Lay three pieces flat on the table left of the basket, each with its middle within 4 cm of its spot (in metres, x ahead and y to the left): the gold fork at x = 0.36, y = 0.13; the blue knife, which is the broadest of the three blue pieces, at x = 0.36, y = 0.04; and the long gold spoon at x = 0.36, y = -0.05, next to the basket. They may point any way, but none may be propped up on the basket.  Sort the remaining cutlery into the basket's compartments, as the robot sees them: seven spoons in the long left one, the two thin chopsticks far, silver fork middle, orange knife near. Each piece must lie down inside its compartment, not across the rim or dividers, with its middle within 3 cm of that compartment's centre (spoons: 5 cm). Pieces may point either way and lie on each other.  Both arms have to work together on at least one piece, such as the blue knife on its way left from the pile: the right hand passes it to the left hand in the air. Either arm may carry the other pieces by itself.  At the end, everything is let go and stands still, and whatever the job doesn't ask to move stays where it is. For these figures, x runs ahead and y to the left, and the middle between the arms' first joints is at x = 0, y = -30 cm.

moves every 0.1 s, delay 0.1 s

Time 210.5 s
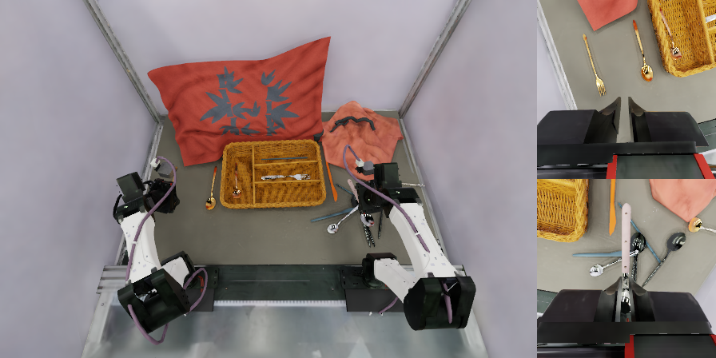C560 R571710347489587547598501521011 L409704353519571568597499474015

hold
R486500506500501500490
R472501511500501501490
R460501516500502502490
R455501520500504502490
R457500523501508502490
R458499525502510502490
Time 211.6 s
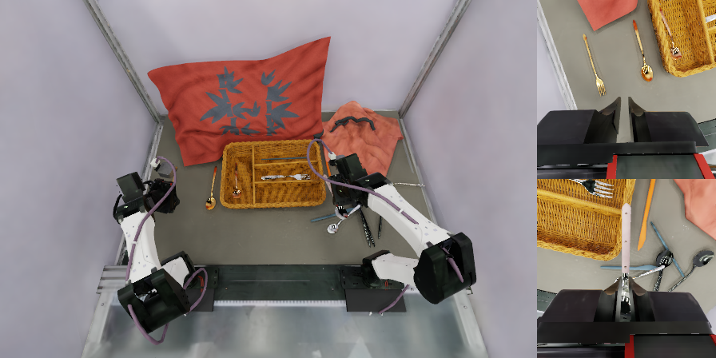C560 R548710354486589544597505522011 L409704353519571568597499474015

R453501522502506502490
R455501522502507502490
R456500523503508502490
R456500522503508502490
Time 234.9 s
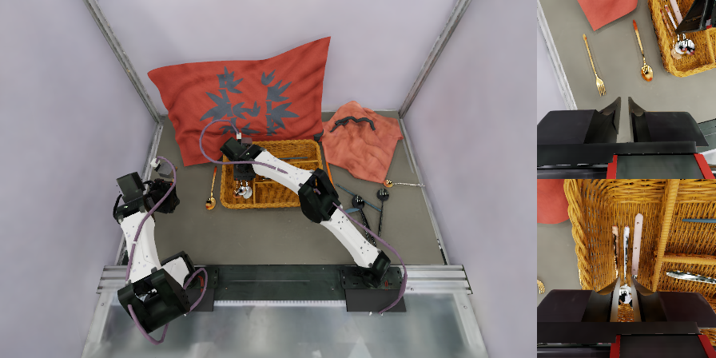C560 R464727387481586546598517508020 L409704353519571568597499474015

R529433494506513503510
R540445491503517502510
R541465491500517500507
R545481491497519499500
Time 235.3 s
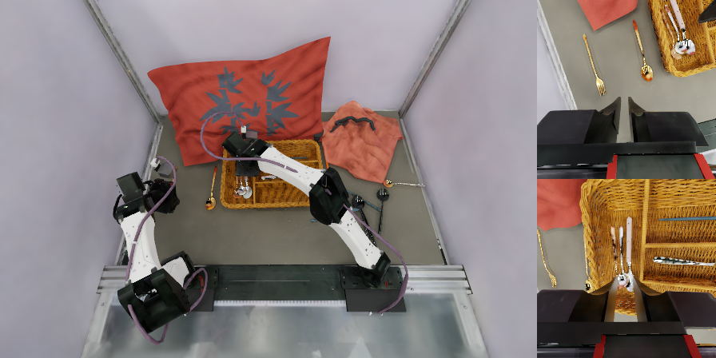C560 R470713384483585550598518503029 L409704353519571568597499474015

R547489491495520499500
R550490492495521499500
R553483494496522500500
R551478495497523502500
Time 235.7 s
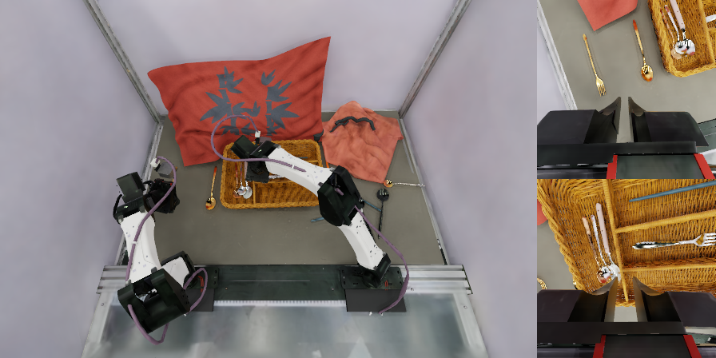C560 R483715378494590544598513486029 L409704353519571568597499474015

R549479494497522502500
R549482492496522502500
R550485491495522501500
R548488489495521501500
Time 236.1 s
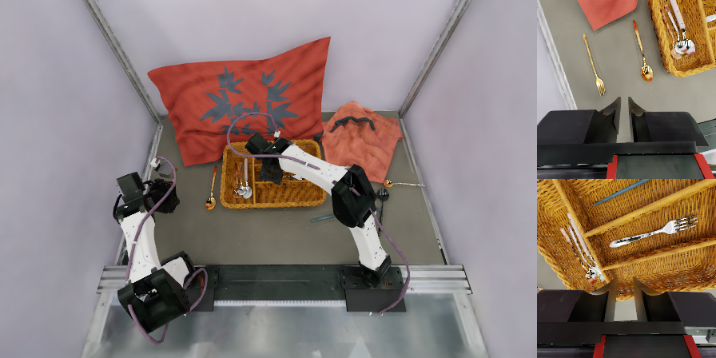C560 R495713376501591540595512470029 L409704353519571568597499474015

R548488488494521502500
R548489486494521503500
R545488486494520503500
R546489485494520504500
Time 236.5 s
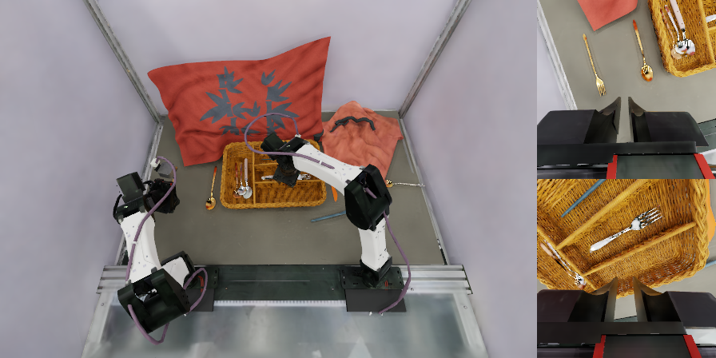C560 R510713371508594532587509452029 L409704353519571568597499474015

R546490485493520504500
R544492484493519504500
R545491484493520504500
R545492483493520504500
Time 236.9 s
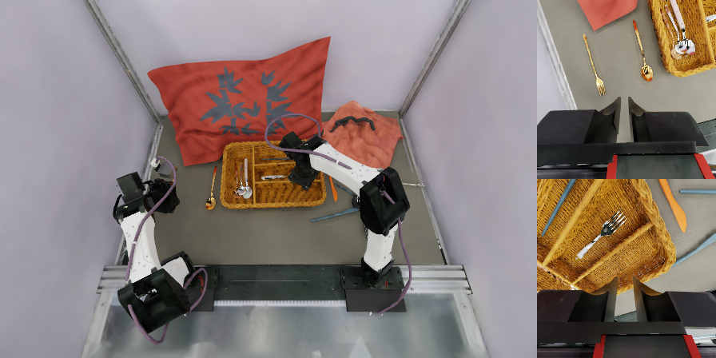C560 R521713368510596526579508439029 L409704353519571568597499474015

R542493483493519504500
R543493482493519504500
R544494482492520505500
R541495481493518504500
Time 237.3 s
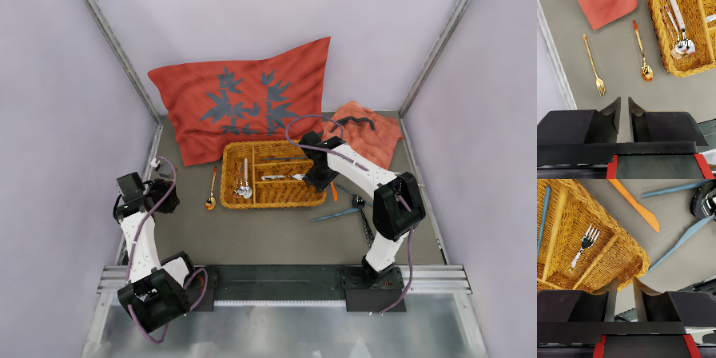C560 R533713365510598518568506427029 L409704353519571568597499474015

R542495481493519505500
R542497480493519505500
R533497482493516505500
R534501482493516505500
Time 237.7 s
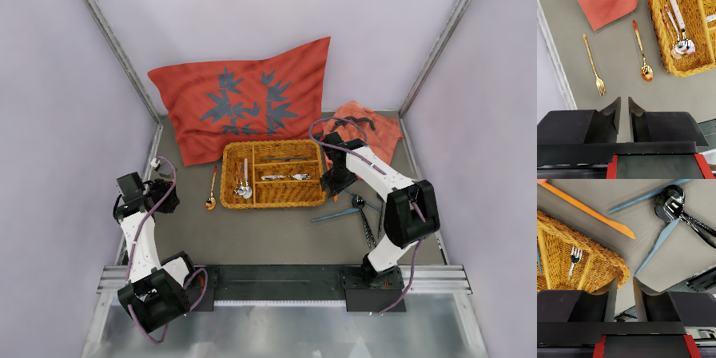C560 R546713361508599510554504416029 L409704353519571568597499474015

R531503483494515505500
R530505482494514505500
R526503487496512504500
R520502491498509504500
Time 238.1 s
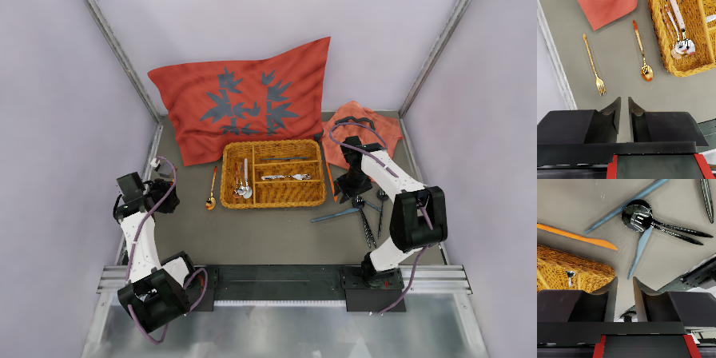C560 R557716356505600502539500408029 L409704353519571568597499474015

R516502492498507504500
R514502492499506503500
R512500493499505503500
R510499494499504502500
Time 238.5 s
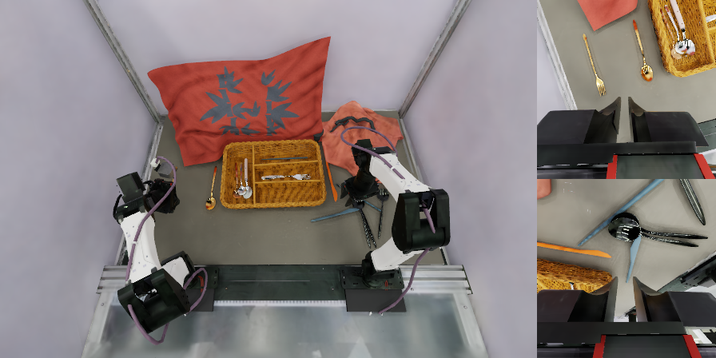C560 R561718354502600500533499406029 L409704353519571568597499474015

R510499495499504502500
R510499494499504502500
R510500493499504502500
R508499493499503501500
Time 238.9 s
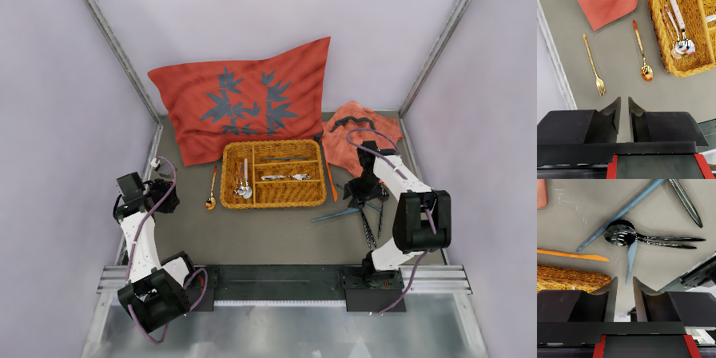C560 R563719354501600499530499405029 L409704353519571568597499474015

R505497495
R503495496
R503495496
R503495496
R503495496
R502495496
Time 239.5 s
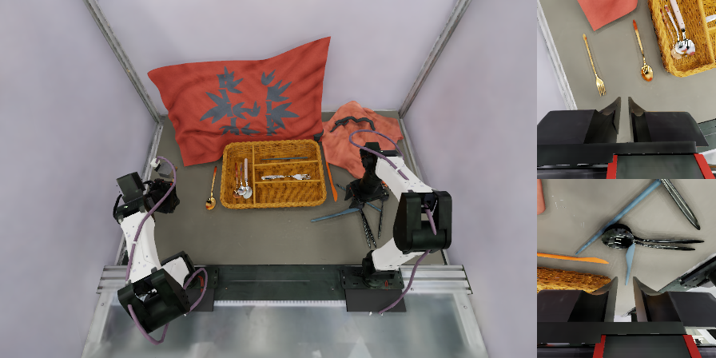C560 R565720354500600500529500404029 L409704353519571568597499474015

R501497496
R500499496
R500500497
R500500498
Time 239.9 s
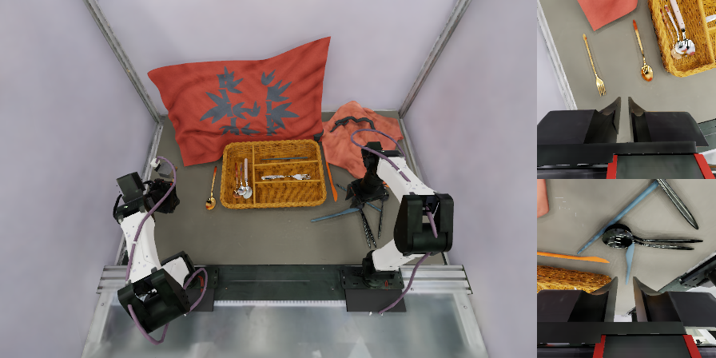C560 R565719353500600500528500404029 L409704353519571568597499474015

hold
hold
hold
hold
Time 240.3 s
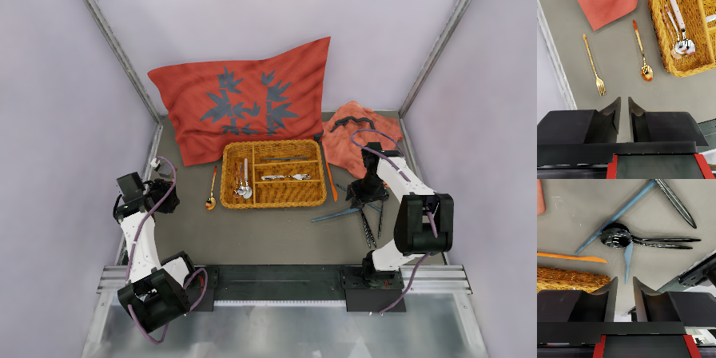C560 R565719353500600499528499404029 L409704353519571568597499474015

hold
R501513499500502500500
R502523497500504500500
R502529495500505500500
R501528500501504500500
R500523507503503500500
R499520510503503500500
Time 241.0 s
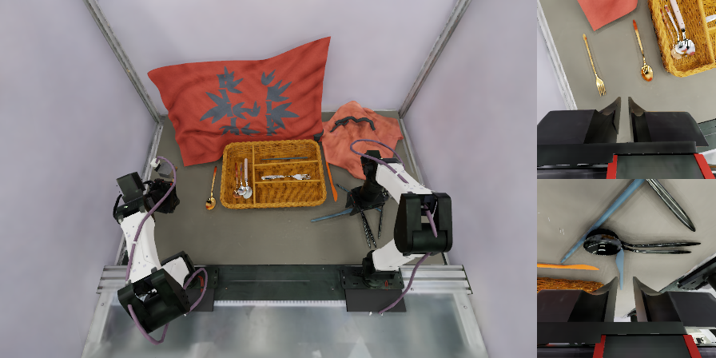C560 R566726349500600497527497404029 L409704353519571568597499474015

R499520508502503500500
R499518507
R500515505
R500514505
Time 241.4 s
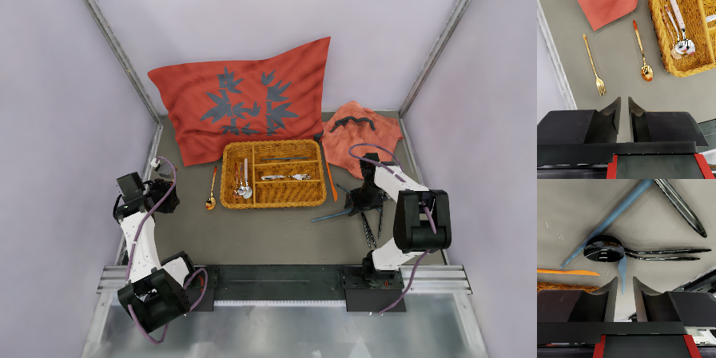C560 R566730350500600498526498403029 L409704353519571568597499474015

R500514504
R499513503
R499513502
R499512502
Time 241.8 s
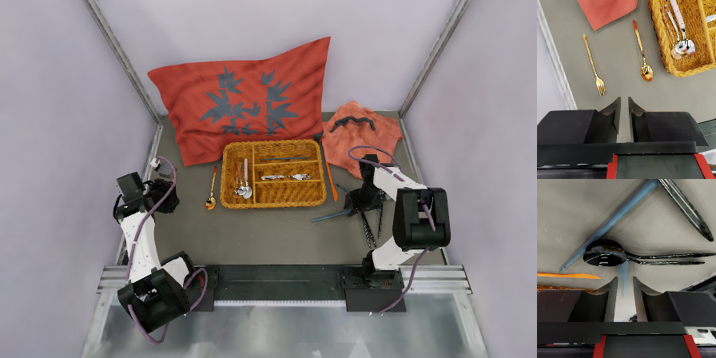C560 R566732350500600499526499403029 L409704353519571568597499474015

R499510502
R499509502
R499507502
R499507502
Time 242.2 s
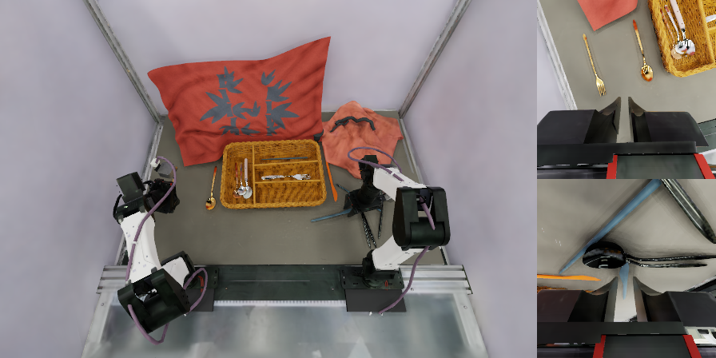C560 R566733351500600499526499403029 L409704353519571568597499474015

R499507501
R499507501
R500506500
R500503500
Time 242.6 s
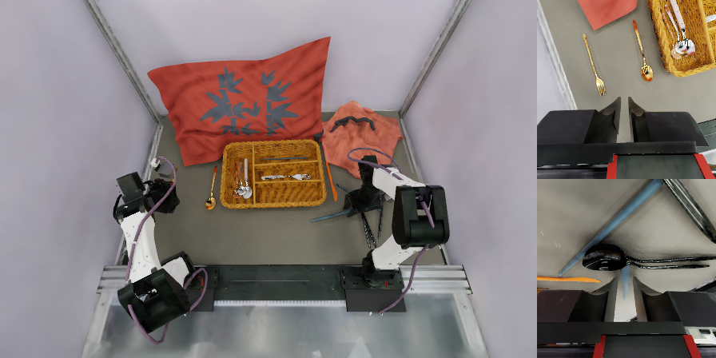C560 R566734351500600498525498403029 L409704353519571568597499474015

hold
hold
hold
hold
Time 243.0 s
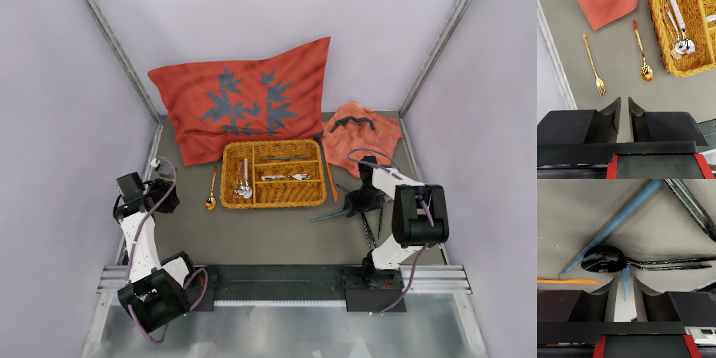C560 R565735351500600499524499403029 L409704353519571568597499474015

hold
R500500500500499500471
R500500500500499500471
R500500500500499500482
R500500500500499500486
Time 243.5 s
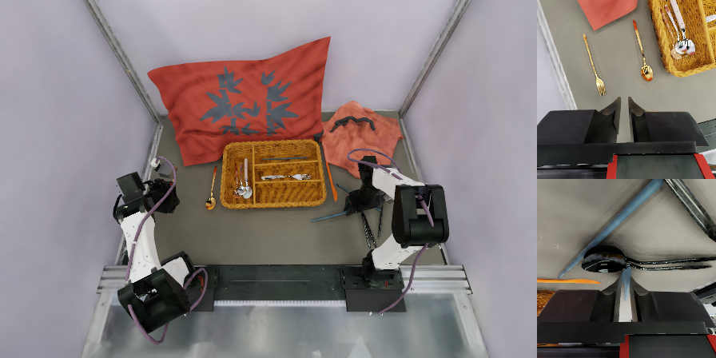C560 R565735351500600499524499403014 L409704353519571568597499474015

R500500500500499500486
R500500500500499500486
R500483500
R500467500
R500450501
R500438504
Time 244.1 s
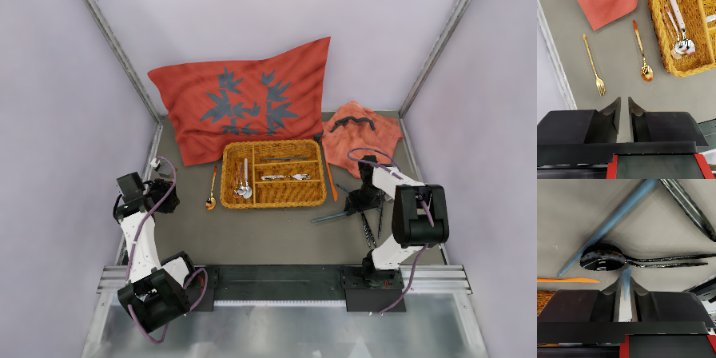C560 R565732351500600497524497403014 L409704353519571568597499474015

R500434501
R500437495
R500456490
R499473489
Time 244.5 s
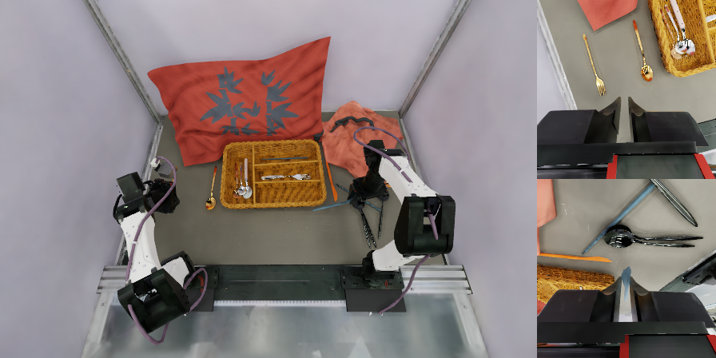C560 R566715354500600501524501403014 L409704353519571568597499474015

R499486489
R499489494
R499489498
R499489500
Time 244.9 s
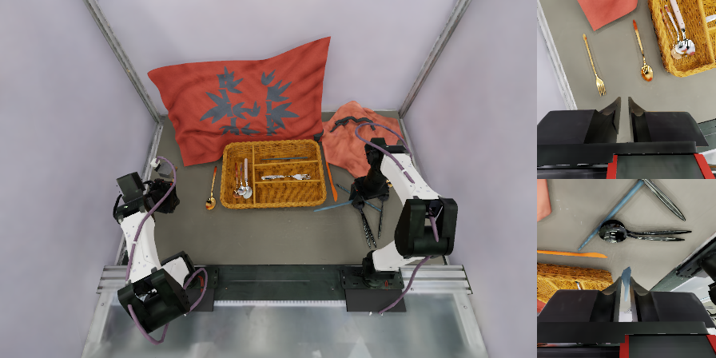C560 R566712351500600497524497403014 L409704353519571568597499474015

R499490501
R500492502
R500496502
hold
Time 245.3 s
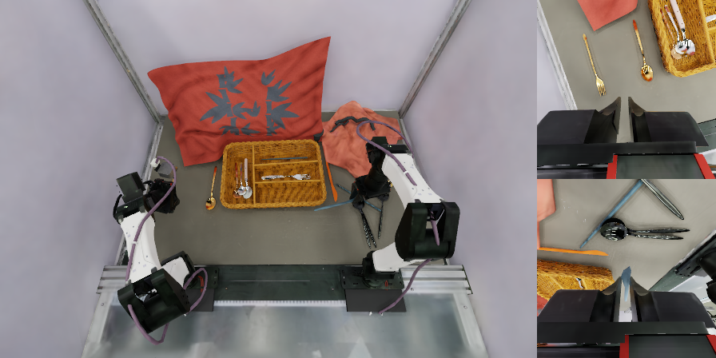C560 R566710352500600499524499403014 L409704353519571568597499474015

hold
hold
R485501503500497500490 L515500497500504500521
R470501505500494500490 L530499495501508500521
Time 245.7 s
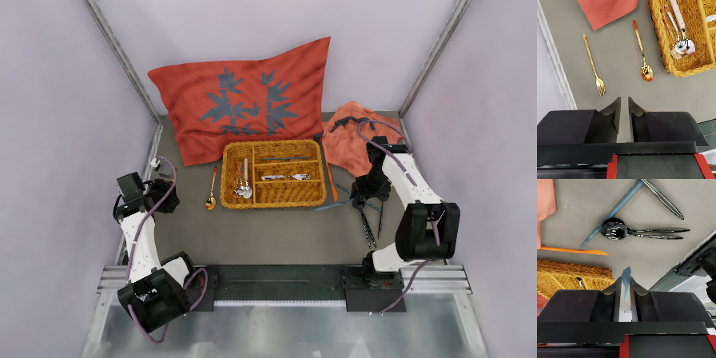C560 R566710352500600499524499403014 L409704353519571568597499474017

R459501507500492500490 L542498492501511500515
R454503508499493500490 L547501489500511499500
R455505509498495500490 L545504488498509498500
R456506509498496500490 L542507488497507498500
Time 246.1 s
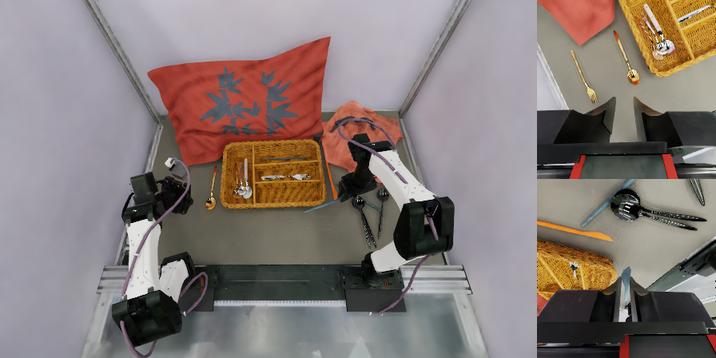C560 R552708354499600501537501407014 L424701352530568567591502458035

R455506509498496499490 L541507488497507499500
R455506508498496499490 L540505489498506499500
R456505508498496499490 L539503492499506499500
R456506507498495499490 L539502495500506499500
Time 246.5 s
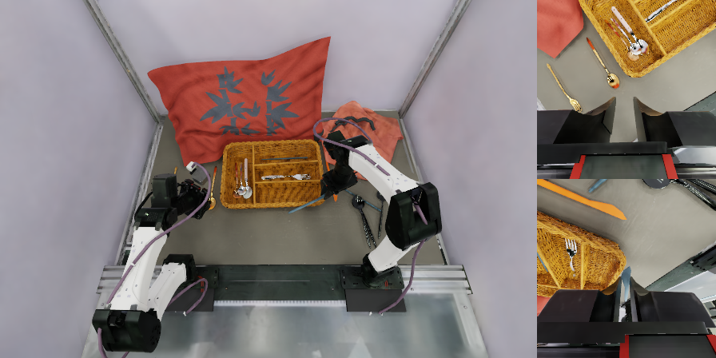C560 R537709357499600501546501411014 L440702348540569561583500445035

R457506507498495499490 L539501497501505499500
R457506506498495499490 L539500498502505499500
R456507505498495498490 L540499499503505498500
R456507505498494498490 L540500500503505498500
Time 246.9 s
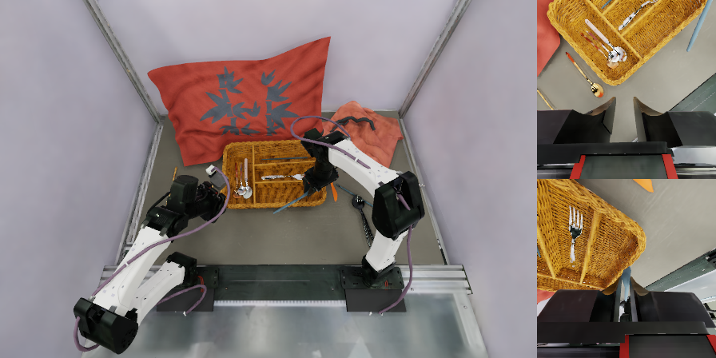C560 R523708360498600501554502416014 L454701345549568555575500434035

R456507504498494498490 L541499501503505498500
R457508504497494498490 L543498501503506498500
R459508504497494497490 L543495502504506497500
R462508503497495497490 L542491504505505496500
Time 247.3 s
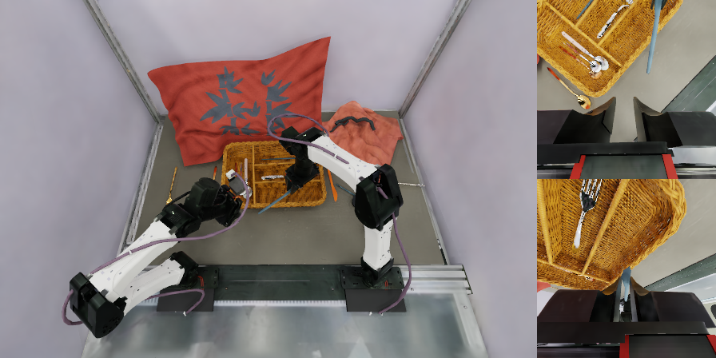C560 R508708363498600502561503421014 L467704341554570547566499425035

R473509500497497497490 L532487507506503495500
R487509497497499497490 L524489513506500494500
R498508496497501497490 L517495516506497495500
R502507497497502497490 L513498515505497496500
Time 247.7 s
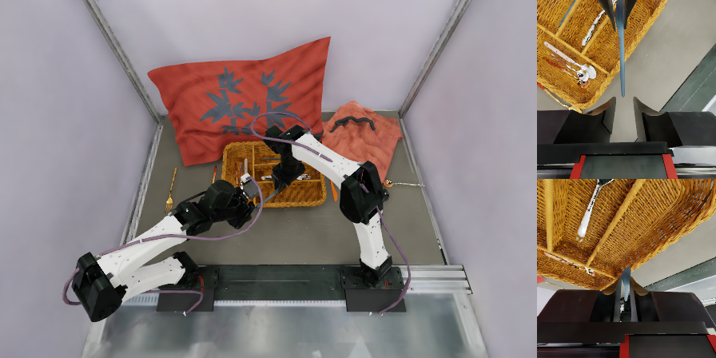C560 R501709363498600501565502424014 L473706341557569545562499422035

R501507498498502497490 L510502512505497496500
R500508499498502498490 L508505509504498497500
R500508499498502498490 L507509508503498497500
R500508499 L506510507502498498500
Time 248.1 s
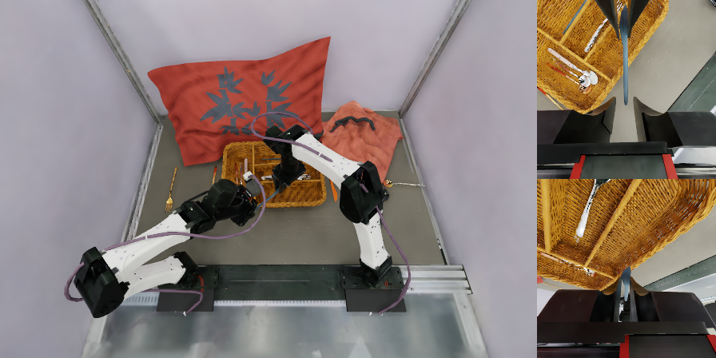C560 R501709363499600500565500424014 L476707344558567547563500422035

R500506499 L505507506502498498500
R500503499 L504506505502498498500
L504506504502498498500
L503509503
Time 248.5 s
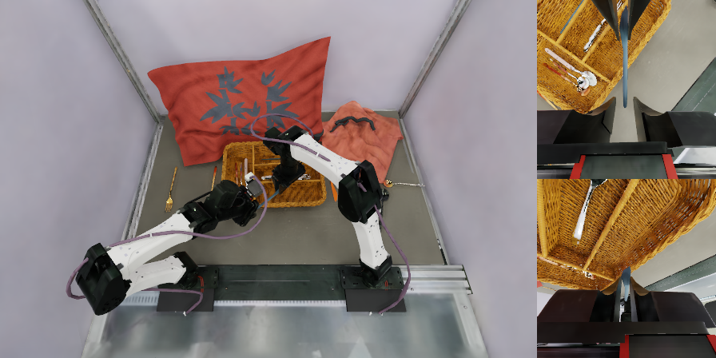C560 R501710363500600499564499423014 L476709344558566547563500422035

L502508503
L502505503
L502502503
L502501503
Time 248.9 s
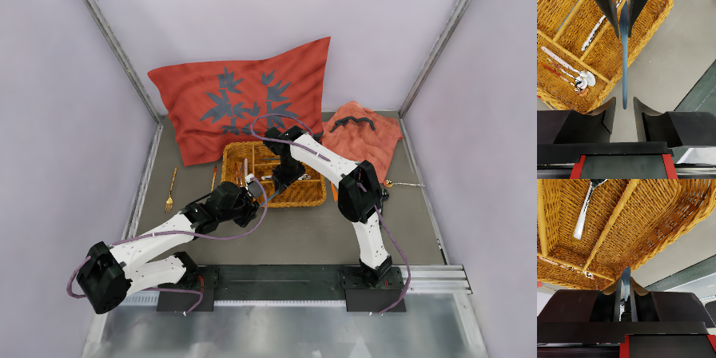C560 R501710363500600499564499423014 L477711345558566547563500423035

L502502502
L501502501
hold
hold
